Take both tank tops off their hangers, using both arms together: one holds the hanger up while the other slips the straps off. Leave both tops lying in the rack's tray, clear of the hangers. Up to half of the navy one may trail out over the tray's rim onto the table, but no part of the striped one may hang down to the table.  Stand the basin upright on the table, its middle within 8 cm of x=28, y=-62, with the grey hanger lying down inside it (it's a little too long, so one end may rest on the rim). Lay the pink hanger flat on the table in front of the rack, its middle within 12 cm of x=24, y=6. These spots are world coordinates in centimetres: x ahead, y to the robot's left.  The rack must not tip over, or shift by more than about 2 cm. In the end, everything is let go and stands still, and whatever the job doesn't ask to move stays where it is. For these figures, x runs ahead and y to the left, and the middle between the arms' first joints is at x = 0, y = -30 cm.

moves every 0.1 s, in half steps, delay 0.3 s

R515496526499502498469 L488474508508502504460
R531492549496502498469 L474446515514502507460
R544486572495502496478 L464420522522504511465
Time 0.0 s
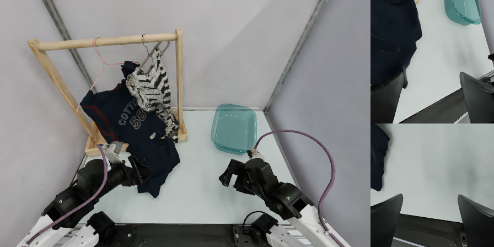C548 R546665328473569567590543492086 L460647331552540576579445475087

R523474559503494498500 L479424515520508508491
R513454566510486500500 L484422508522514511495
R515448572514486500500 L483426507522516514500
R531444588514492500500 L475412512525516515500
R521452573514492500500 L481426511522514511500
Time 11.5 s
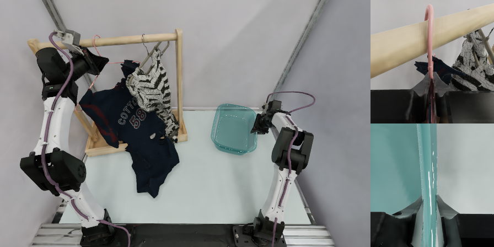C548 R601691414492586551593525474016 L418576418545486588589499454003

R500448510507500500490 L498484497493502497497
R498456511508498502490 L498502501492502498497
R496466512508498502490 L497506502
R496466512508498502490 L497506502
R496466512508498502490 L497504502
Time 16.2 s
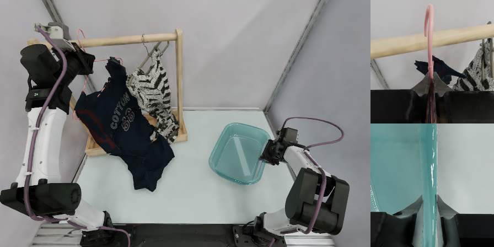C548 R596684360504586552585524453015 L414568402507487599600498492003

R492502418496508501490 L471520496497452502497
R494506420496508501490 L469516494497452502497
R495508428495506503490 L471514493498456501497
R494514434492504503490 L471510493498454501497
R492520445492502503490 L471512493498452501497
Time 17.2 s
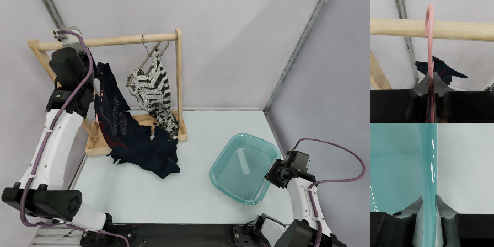C548 R596684338512583554578525443015 L409572399463490592593501537003

R498532487492492498490 L485514513500476500497
R498532487492492498490 L490506510503486501497
R498534487490492500490 L494502509504492499497
R497532485490494500490 L501502512503494501497
R497528485488494501490 L501504512
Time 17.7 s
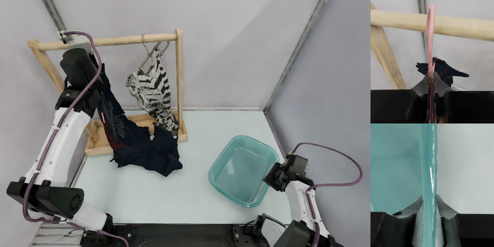C548 R595688337511584554578526443016 L406574398448491585585502552003

R497524485488494501490 L502506513
R497522485488494501490 L502506513
R497520485488494501490 L501504509
R497520485488494501490
R496518483488494501490 L503494498
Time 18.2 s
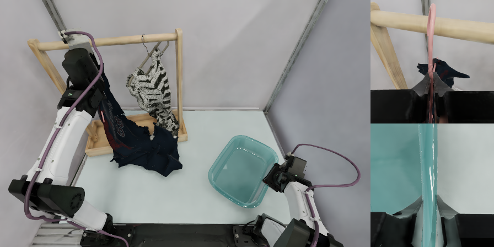C548 R595690337512583554578526443016 L405574399446490583584502555003

R497514485491496501490 L502494496
R495510486493496500490 L503496498
R497508488494498499490 L501496497
R497506488 L501496497
R498506489 L501496497
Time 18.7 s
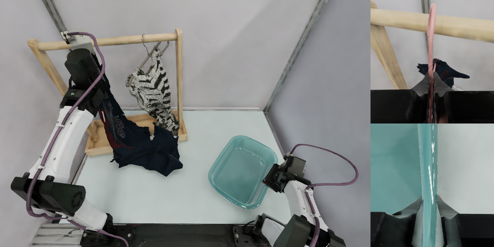C548 R595691337511585552579525444016 L405574400445490583583503555003

R498506489 L501496497
R496506491 L501496497
R496506491 L501496497
R498504489 L501496497
R499504491 L501496497
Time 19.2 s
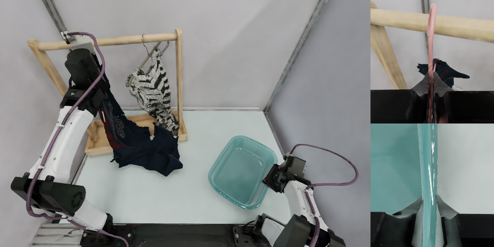C548 R595691337511585552579524444016 L405574400446490583583503555003

R500504493 L501496497
R499504496 L501496497
R501504497 L501496497
R501504497 L501496497
R502504496 L499496498
R502502496 L499496498
R501504497 L499496498
R501504497
R501504497
R501504497
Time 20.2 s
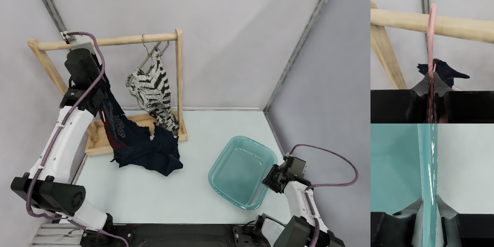C548 R595691336511585552580524444016 L405574400446490583584502555003

R501504497
R502504496
R502504496498502501536
R501504497498502501536
R499494496498502501532 L499500498500498500497
R504464517513502501500
R500430517522502500500 L499502498500496500497
R491402511526500499500
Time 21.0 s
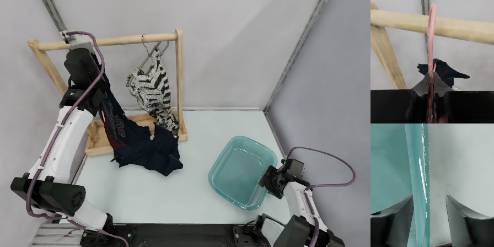C548 R594696330509590543580519443051 L405574400446490583584502555003

R490394514528500498500
R473392521532498500518 L500500500500496500497
R454402522531496503518
R445412523531496506513
R435408532538496506500 L499502503500496500497
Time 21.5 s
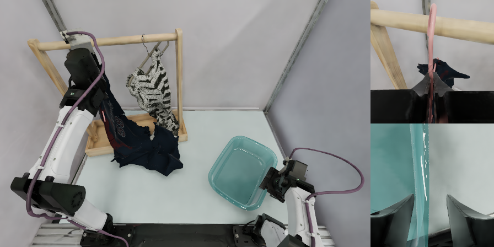C548 R592686326512588546581518444056 L405574400445490583583502556003

R432406539541498506500 L498502504
R429406541542500508500 L499502506
R425404546544502508500 L500504507498496501497
R425404549547504512500 L500506507
R420406552548506513500 L502508506
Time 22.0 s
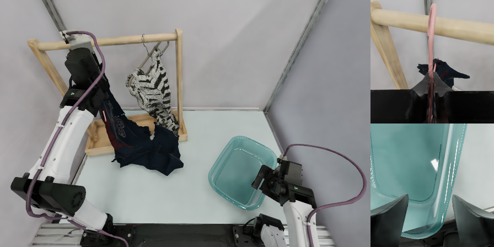C548 R581679325507583555587522456069 L405573399443490582582501557003

R442414549543512514500 L501506504
R440406553546514517500
R435400557550514519500 L501500502500498500497
R417392559553508522500
R427400557549510525500
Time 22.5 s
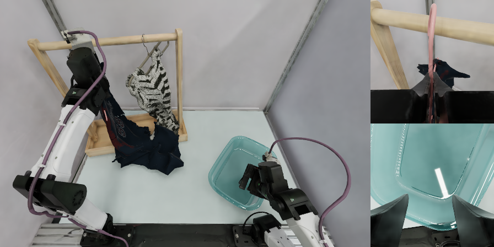C548 R566672327503575566592523470069 L405574399442490581581502559003

R429398558548514528500
R421394559547512531500 L499496498503498501497
R402386555550504531500 L501496497
R413394550545504534500 L499496498
R415394549544506536500
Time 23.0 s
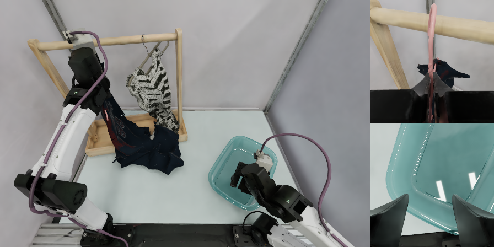C548 R556665330501564577595522480069 L405574400441490580581502559003

R410392545545504537500
R392384544545500537500
R403394539539500539500 L500504500
R405394538539500539500 L500506500
R403390535539498539500 L500506500
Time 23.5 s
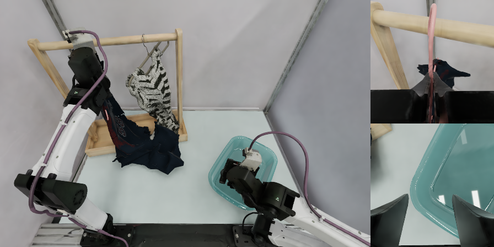C548 R545659334497552585597523490069 L406573400441489580580502560003

R388384531541492539500 L500506500
R405392528535494537500 L500506500
R404392527533494538500 L500506500
R399390523535492537500 L500506500
R384384521536488538500 L500504500
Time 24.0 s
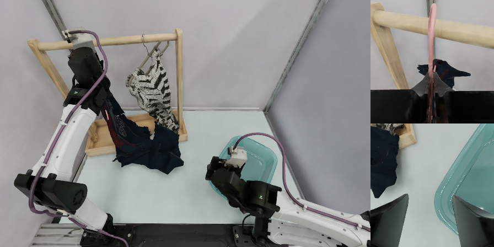C548 R529652338490538592597523501069 L405573400441488580580501560003

R400396517530490537500
R402394516529492539500
R398388514531490539500
R383386512533488538500
R400396510526488538500
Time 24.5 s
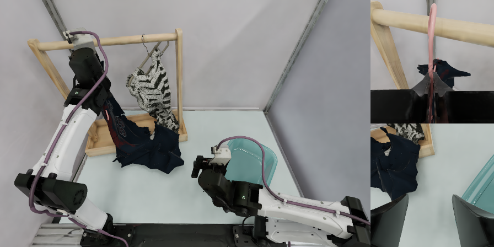C548 R517648340485527595597522510069 L406574400441489580580501560003

R401394507527488540500
R397390505527488542500
R383390502530486540500
R401398500524486539500
R403394500524486539500
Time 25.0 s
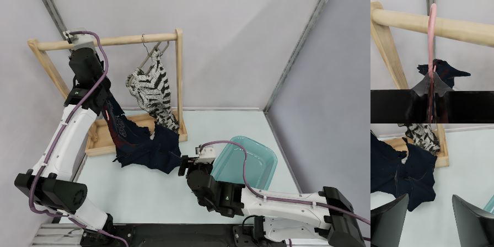C548 R503643342479515596596519518069 L406574400441489580580501560003

R401388500525486541500
R385386498527482540500
R402400494521484539500
R406400494523482537500
R401392493524480539500
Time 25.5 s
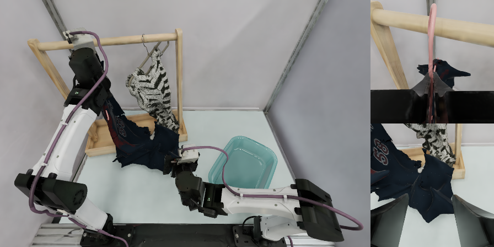C548 R488639343473504596595516526069 L406574400441489580580501560003

R385388491526478538500
R401400490522478536500
R402400487524476535500
R402396487526474535500
R386390488529472536500
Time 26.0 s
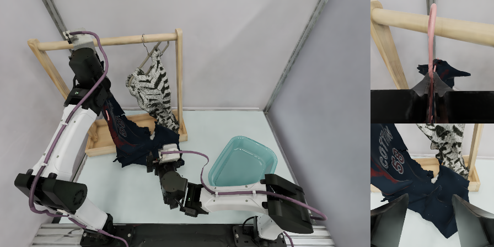C548 R471635344469494595594513532069 L406574400441489580580501560003

R405402485525472534500
R408402485527472532500
R409398487529472531500
R402390487530470533500
R415400485527472532500
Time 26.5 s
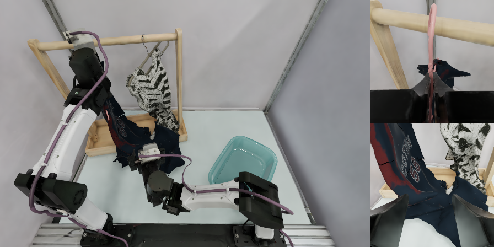C548 R457632346463485592592508539069 L406574400441489580580501560003

R430406490526472531500
R441406492526474531500
R445404494524474532500
R452408494524476532500
R462410497521478531500
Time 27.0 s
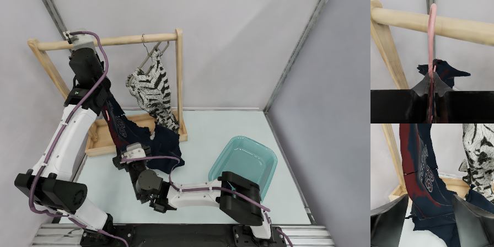C548 R444629346455476586588504547069 L406574400441489580580501560003

R469410497520478533500
R472410498519480531500
R472410495520480533500
R472410495518480534500
R477416494517480532500
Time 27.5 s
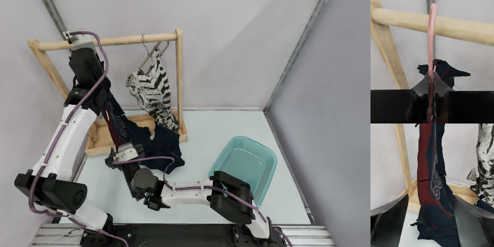C548 R438628347451472583586501551069 L406574400441489580580501560003

R483416492514482531500
R490416492513484533500
R492414488513484533500
R493416490510484532500
R493418490510484532500
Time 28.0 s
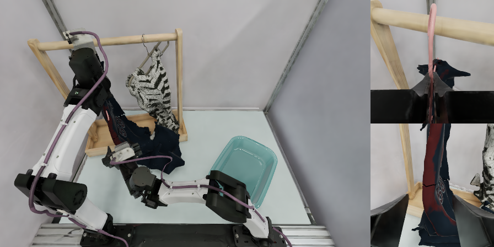C548 R435627348449469580584498554069 L406574400441489580580501560003

R496424491509486530500
R498444489507488524500
R499466491504492517500
R498484494501494509500
R501492497
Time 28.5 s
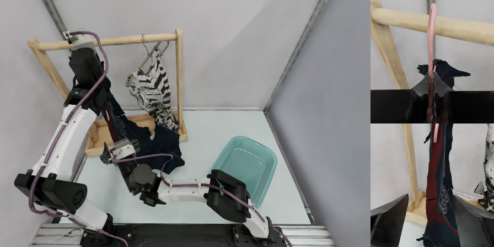C548 R434618347449461576582504557069 L406574400441489580580501560003

hold
hold
hold
hold
hold
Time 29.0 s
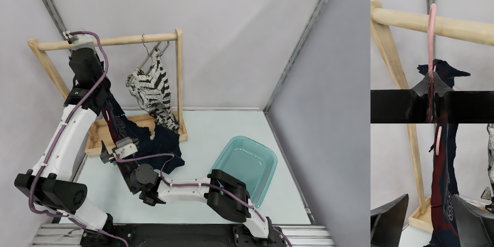C548 R433616346448458574580508560069 L406574400441489580580501560003

hold
hold
hold
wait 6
R504498502
R494500523
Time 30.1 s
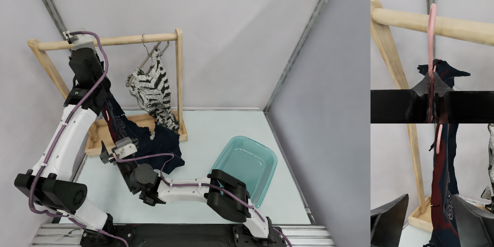C548 R433617346448458574580507560069 L406574400441489580580501560003

R484500545501500502500
R475500566
R462510572503494501500
R449534564501490494500
R442550549500488490500
R444546536500486490500
R454536517500488493500
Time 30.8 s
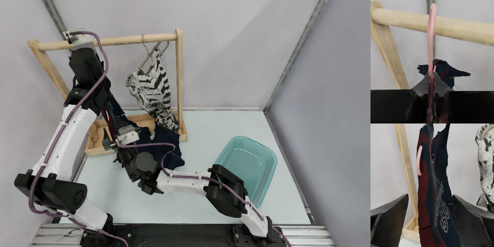C548 R434611359453455576582510557069 L406574400441489580580501560003

R461532514501488494500
R466528514501490497500
R465528516501490497500
R466532518499492496500
R468534517499492496500
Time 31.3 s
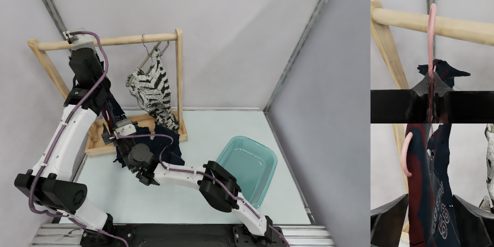C548 R430614364450456575581508559069 L406574400441489580580501560003

R469534514499492496500
R469534514501492497500
R471534510499492496500
R473532506499492496500
R474532501499492496500
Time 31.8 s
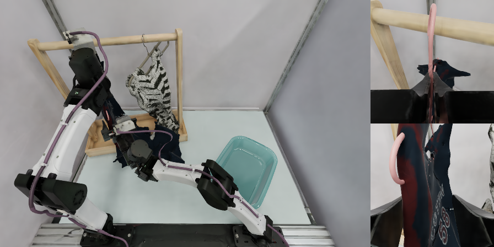C548 R428614368449456574580508559069 L406574400441489580580501560003

R476528497501492497500
R477528499501492497500
R477530499501494497500
R480528499
R487518499
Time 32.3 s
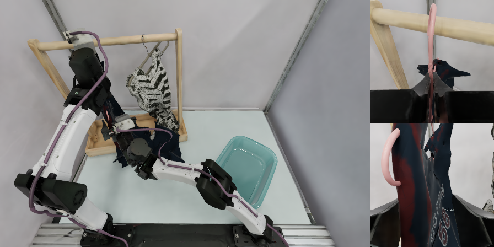C548 R427614369448456573579507560069 L406574400441489580580501560003

R496504498
R502488496
R505486497
R503488498
R503488498
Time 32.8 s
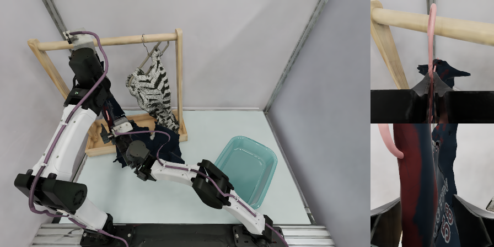C548 R424620369445458572578506562069 L406574400441489580580501560003

R503488498
R503488498
R503492498
R503492498
R503492498
R503492498
R503494498
R503494498
R503496501
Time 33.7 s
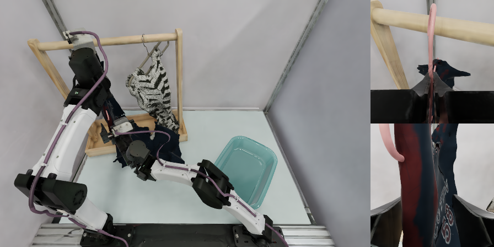C548 R424619369446457572578506562069 L406574400441489580580501560003

R503496501
R503496501
R502496499
R502496499
R503496501500500500460
R503496501500500500460
R503496501500500500460
R505500504499502498469
R507500507499504498473
R506504508499502498477
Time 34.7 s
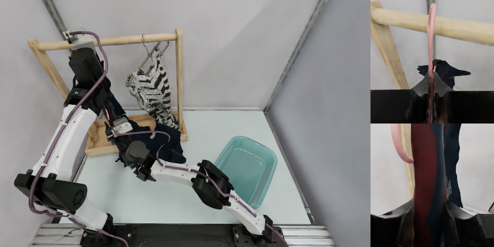C548 R423618368445456571577506564028 L406574400441489580580501560003

R505502507499502498477
R505502507499502498477
R505502507
R505504507
R503504505
R503504505
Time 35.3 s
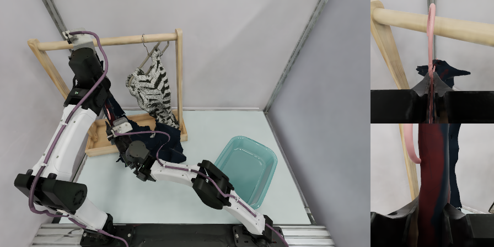C548 R423618368445456571577506563023 L405574400440489579580501560003

R503504505
R503504505
R503504505
R502504506
R501504504
R501504504
R501504504
R501504504
R501504504
R501504504
R501504504
R501504504
R501504504
R501504504
R501504504
R499504503
R499504503
R499504503
R499502503
R501502502
hold
R507492493500504500490
R511480485501508502490
R520472469501510502490
R530466455502512503490
R539464437505514507490
R545456424508514509490 L496500498
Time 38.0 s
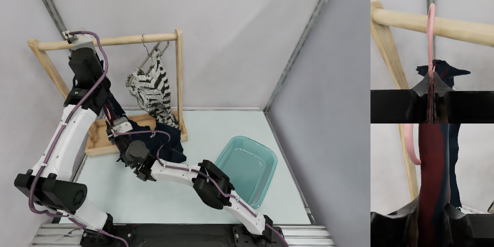C548 R424617368445457571578506563023 L406574400441489580580501560003

R543452417511512512490 L495500496
R542450420509510513490 L495500496
R540450427509508513490 L495498496
R533454441508506512490 L495498496
R530454448507506510490 L496498498
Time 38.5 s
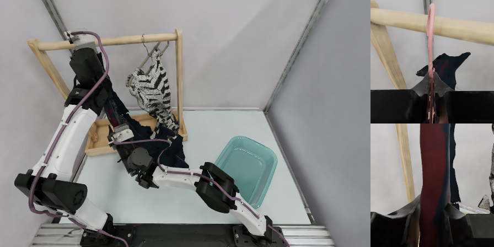C548 R429617361450455574582504558023 L407574400442489581581501558003

R528458452506506508490 L496498498
R527464450505506507490 L496498498
R526466449505506507490 L496498498
R526466449505504507490
R524468450505504507490
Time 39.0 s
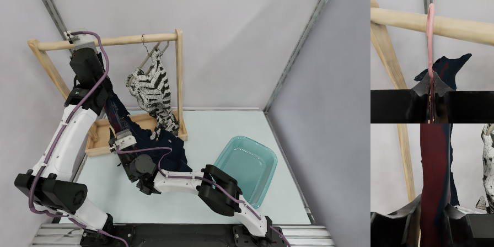C548 R432615356452452574582505556023 L407574400442489581581501559003

R525468451505504507490
R520468455503504505490
R517470462502504503490
R514470464502504503490
R514472467
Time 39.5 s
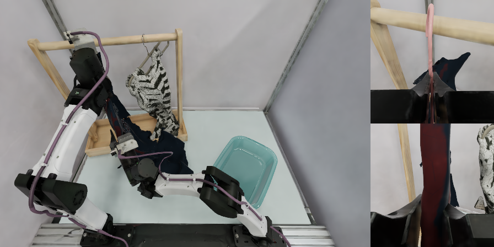C548 R434614353454450573583505556023 L407574400441489580581501559003

R514472467
R514472467
R514476474
R511480480
R506492491
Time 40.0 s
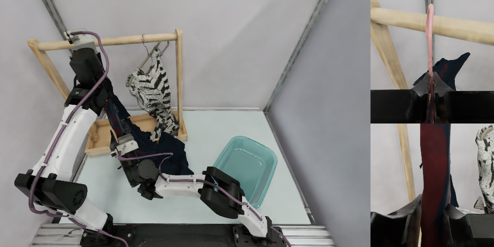C548 R435613352454450573583506555023 L406574400441489580581501559003

R498504497
R495508503
R495508503
R494508502
R494508502
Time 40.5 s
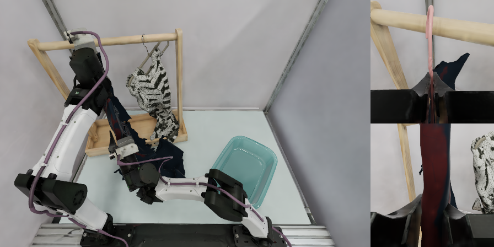C548 R437609348457448574584507554023 L406574400441489580580502559003

R495508503
R494508502
R494508502
R494506502
R494506502
R494506502
R494506502
R494506502
R494506502
R494506502
R496506501
R497506502
R496506501
R496504501
R497504499
R497504499
R497530499
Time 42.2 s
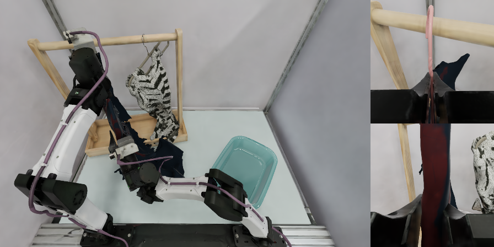C548 R437610348456448574584506554023 L406574400441489580580501560003

R496556501
R492578503 L502504499497500499497
R489592505499502498490 L501506497496502498497
R480588514495504496490 L500512493489504495497
R476572519493506497490 L500518490486508493497
R466550528490510500490 L499526484480512489497
R456536535488514501490 L496532481477514484497
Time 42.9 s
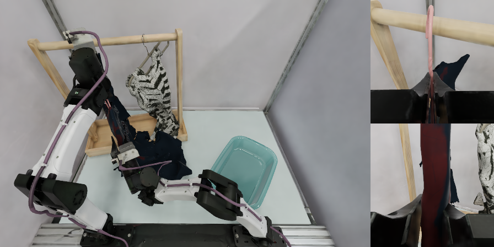C548 R434622349455450574584505555023 L406574399441490580580501559003

R452532543486514500490 L500538476473516482497
R451536545482516498490 L504546473470516481497
R458548553477514494490 L514552474469516483497
R460560561476512492490 L521556474467514484497
R469572567472510490490 L532548469470510484497
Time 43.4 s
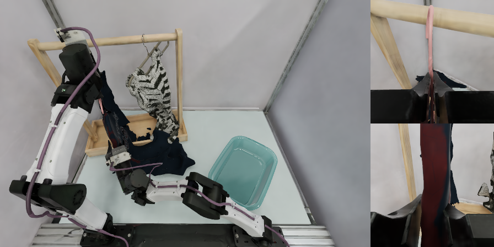C548 R425630354457454578586506551023 L405575395447502585585500553003

R474584579470508491490 L539542469474508484497
R485592581469508490490 L545534467481506486497
R494596587468508493490 L554528466488504489497
R505590586471510493490 L557514456494504492497
R510564571477508499490 L550492442502500496497
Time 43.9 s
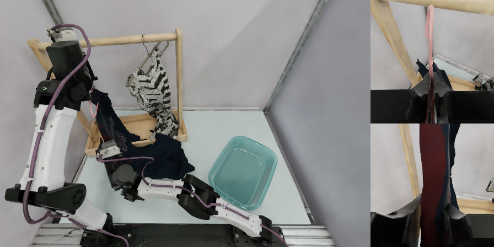C548 R416633358457460581586510551023 L406577388450515585587503550004

R506526534483504507490 L531476428508494502497
R500498510487500513490 L515472422509486506497
R499486503489500520490 L509480431507484510497
R497482502492498517490 L512488450504486509497
R492484496495496513490 L519504475498492511497
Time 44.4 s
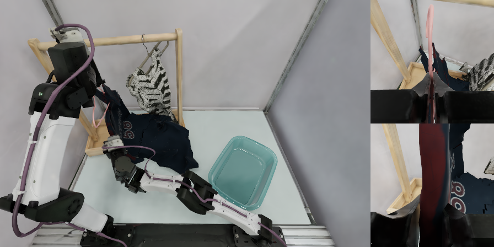C548 R417648370458475587589508545023 L418572377457513589590498543003

R488484489495494511490 L519518499494494509497
R487484487497494509490 L521522505492496510497
R487482487497494509490 L522522507494496509497
R488480489500494510490 L524518503496498508497
R489480488500494510490 L521514503496498508497
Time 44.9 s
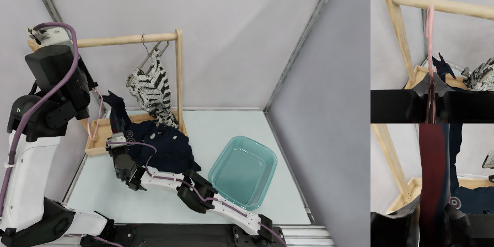C548 R418649372461477589589514543023 L418565367452505588588497548003

R489482488500494510490 L518512502497498507497
R489486488500494507490 L519514504495498506497
R490486490500494507490 L523516506495500506497
R490488490499494506490 L524520510493500507497
R490488490499494506490 L521520513493500507497
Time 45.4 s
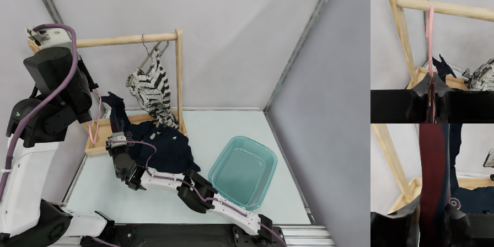C548 R418648373461477589589516543023 L420563363452502588587497548003

R492488491501496504490 L517522515492500506497
R492488491 L518526519492500506497
R493488493 L520528523492500506497
R494494495 L520528523492502506497
R496502498 L519526521492502506497
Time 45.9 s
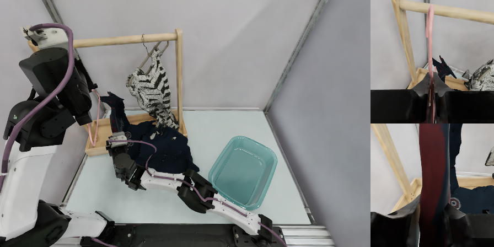C548 R418648372461477589588518543023 L420562362451501587587497549003

R499504498 L513516515493502505497
R499506498 L510510510
R499506498 L506506508
R499504498 L503504505
R499506498
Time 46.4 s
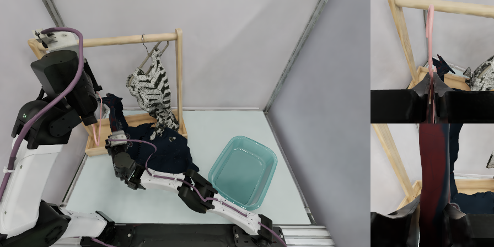C548 R417646372461476589588519544023 L422565363452502587587501548003

R499504498
R499504498
R500504500
R500504500
R499504498
R500504500
R500504500
R500504500
R500504500
R500504500
R500504500
hold
R500504500
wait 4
